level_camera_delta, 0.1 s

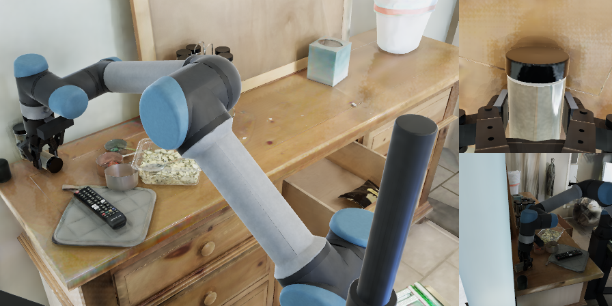R -497 768 1088, -11 99 8, -58 0 -82, 40. Camera 1083, 0 57 82, 100 0 0

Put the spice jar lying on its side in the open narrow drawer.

R500497500500500500477
